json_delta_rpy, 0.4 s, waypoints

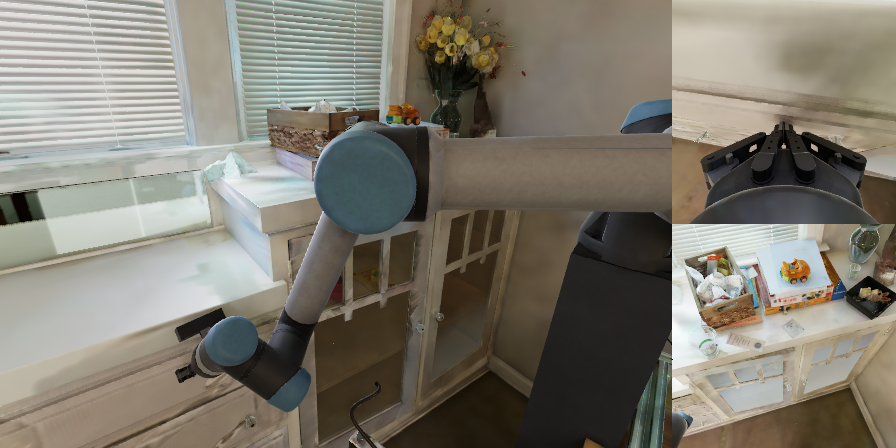R 626 473 51, 70 -4 -71, -5 -100 0, 1. Camera -3 688 637, 64 -67 -38, -72 -70 0

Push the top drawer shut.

{"arm": {"position": {"x": 9.0, "y": -4.2, "z": 3.2}, "rotation": {"roll": 0.0, "pitch": -0.3, "yaw": -0.3}, "grip": 0.00}}
